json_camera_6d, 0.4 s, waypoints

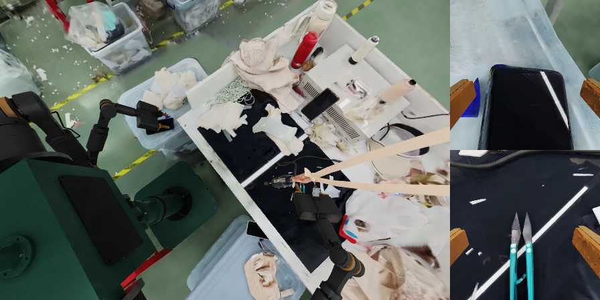R 352 162 715, 7 -53 85, 100 9 -2, 72. L -329 -162 926, 68 12 72, 22 90 -36, 71. Camera 1228, 0 -22 -98
{"right": {"position": [0.352, 0.162, 0.715], "rotation": [0.068, -0.844, -0.532, 0.995, 0.095, -0.024], "gripper": 0.072}, "left": {"position": [-0.329, -0.162, 0.926], "rotation": [0.696, -0.409, -0.591, 0.222, 0.905, -0.364], "gripper": 0.071}}

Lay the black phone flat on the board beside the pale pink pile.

{"right": {"position": [0.352, 0.162, 0.715], "rotation": [0.068, -0.844, -0.533, 0.995, 0.095, -0.023], "gripper": 0.072}, "left": {"position": [-0.330, -0.158, 0.942], "rotation": [0.699, -0.407, -0.589, 0.218, 0.905, -0.366], "gripper": 0.072}}
